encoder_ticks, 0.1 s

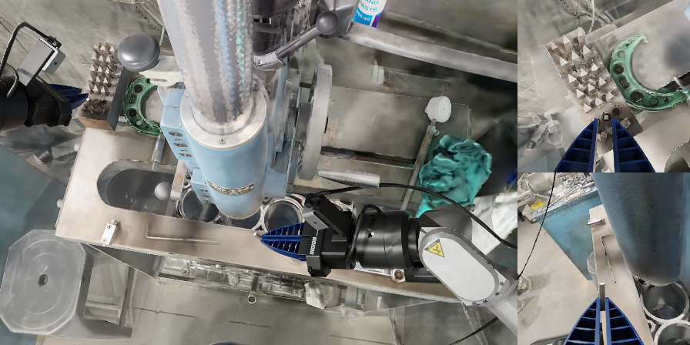R joints -44 -71 35 -121 55 -50 54, 292 -9 111, -6 89 -44, 94 -10 -32, 5. L joints 60 125 53 -80 -38 -42 -48, 513 399 111, 56 -30 -78, -47 -88 0, 13. Camera 164 -10 878, 31 5 -95, 16 -99 0
1542,1235,2445,675,2672,1478,2667,5,2735,3467,2652,1132,1616,1569,1507,13

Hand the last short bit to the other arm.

1618,1228,2396,560,2642,1524,2666,0,2735,3467,2652,1132,1616,1569,1507,13
